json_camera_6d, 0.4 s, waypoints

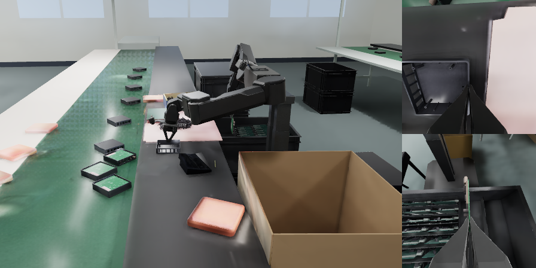R 207 -112 2383, -1 91 -42, -100 -1 -1, 2. L -158 28 1736, -15 93 33, -6 -34 94, 2. Camera 650, 0 -94 -34
{"right": {"position": [0.207, -0.112, 2.383], "rotation": [0.019, -0.417, -0.909, -1.000, -0.014, -0.014], "gripper": 0.002}, "left": {"position": [-0.158, 0.028, 1.736], "rotation": [-0.987, -0.123, -0.108, -0.060, -0.340, 0.939], "gripper": 0.002}}

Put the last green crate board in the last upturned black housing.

{"right": {"position": [0.207, -0.112, 2.383], "rotation": [0.018, -0.416, -0.909, -1.000, -0.014, -0.014], "gripper": 0.000}, "left": {"position": [-0.157, 0.028, 1.736], "rotation": [-0.987, -0.119, -0.109, -0.063, -0.342, 0.938], "gripper": 0.032}}
